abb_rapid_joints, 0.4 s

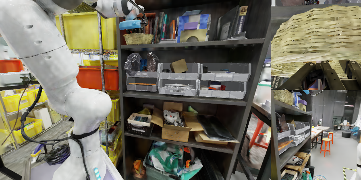R joints 25 -24 -1 -110 4 132 -6, 526 249 812, 62 33 -72, -47 88 0, 27. Camera -95 -414 672, 64 71 -28, 74 -67 -1
MoveAbsJ [24.8,-24.3,-0.5,-110.4,3.9,132.1,-5.6], vmax, fine, tool0;
g_MoveTo 26.7;

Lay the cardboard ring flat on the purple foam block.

MoveAbsJ [25.1,-23.1,-0.7,-110.0,4.4,133.2,-6.3], vmax, fine, tool0;
g_MoveTo 24.0;
